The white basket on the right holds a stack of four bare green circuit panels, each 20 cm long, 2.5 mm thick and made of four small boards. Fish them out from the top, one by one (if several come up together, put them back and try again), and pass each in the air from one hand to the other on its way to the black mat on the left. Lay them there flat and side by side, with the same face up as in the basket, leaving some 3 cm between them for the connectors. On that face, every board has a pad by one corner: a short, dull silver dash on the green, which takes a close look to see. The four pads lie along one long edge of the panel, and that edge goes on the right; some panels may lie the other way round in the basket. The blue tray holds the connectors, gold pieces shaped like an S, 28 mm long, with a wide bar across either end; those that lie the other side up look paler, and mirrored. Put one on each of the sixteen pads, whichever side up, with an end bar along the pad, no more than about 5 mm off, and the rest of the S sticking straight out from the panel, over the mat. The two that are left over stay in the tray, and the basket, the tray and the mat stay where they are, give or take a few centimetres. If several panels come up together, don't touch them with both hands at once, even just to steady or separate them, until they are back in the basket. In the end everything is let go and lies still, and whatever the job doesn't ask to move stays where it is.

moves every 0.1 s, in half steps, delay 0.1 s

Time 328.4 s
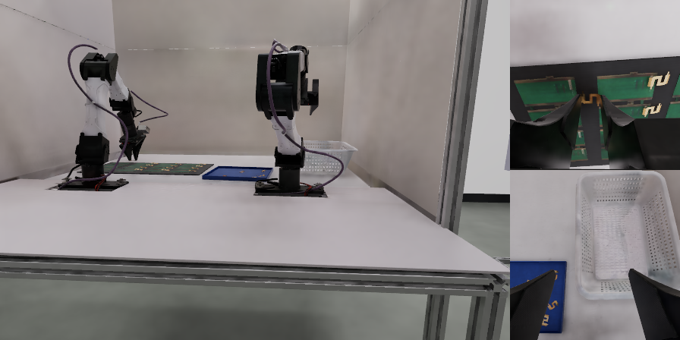C510 R536495529515541590599500484094 L364547584510593537599495484027

L475486527508490507500
L480484527508492507500
L483484524508494507500
L485482524509494505500
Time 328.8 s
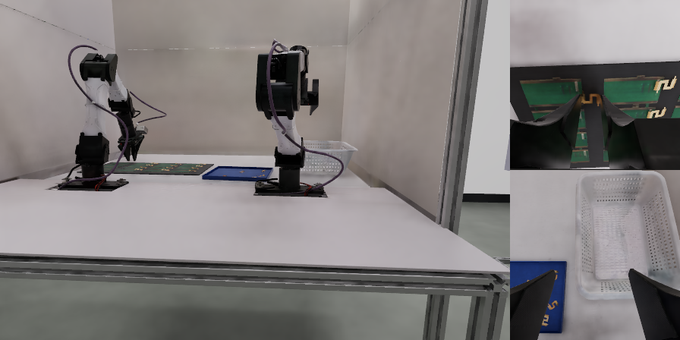C510 R536495529515541590599500484094 L362547585509592537599496487027

L486484523507494505500
L486484521507494505500
L487486519507496505500
L490492511503496503500
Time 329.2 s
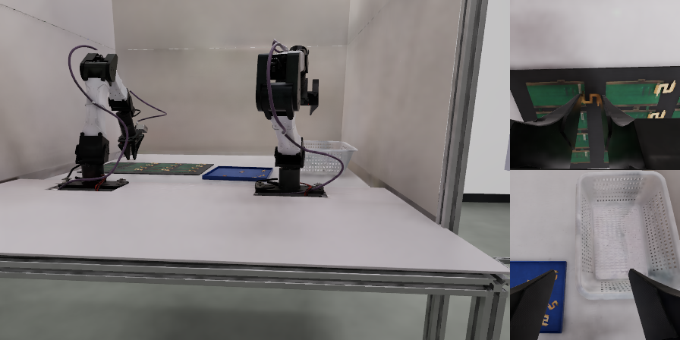C510 R536495529515541590599500484094 L362546586508592539599497488027

L494496504
L497496503
hold
L501502496
